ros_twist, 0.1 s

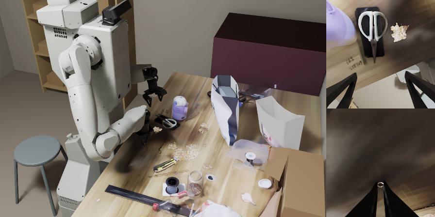R 238 9 13, -1 -2 -100, 58 81 -2, 10. L 218 255 140, 15 -8 -99, -46 -89 0, 90. Camera 884 -1454 1347, -28 78 -56, 94 34 0

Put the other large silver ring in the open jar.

right_twist: {linear: {x: 0.015, y: 0.002, z: 0.064}, angular: {x: 0.00, y: 0.00, z: 0.00}}
right_gripper: {position: 0.004}
left_twist: {linear: {x: 0.000, y: 0.000, z: 0.000}, angular: {x: 0.00, y: 0.00, z: 0.00}}
left_gripper: {position: 0.090}
